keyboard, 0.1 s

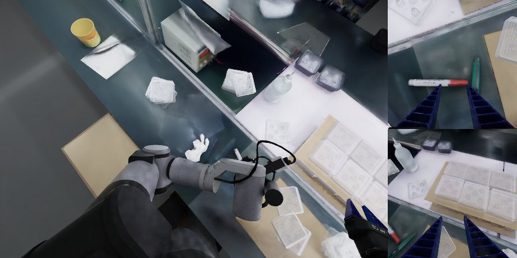R 455 512 -75, 35 61 71, 90 -1 -43, 39. L 229 677 21, 40 90 18, 41 0 -91, 45. Camera 751, 0 96 28, 100 0 0

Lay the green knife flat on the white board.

L> a2 s6 x1
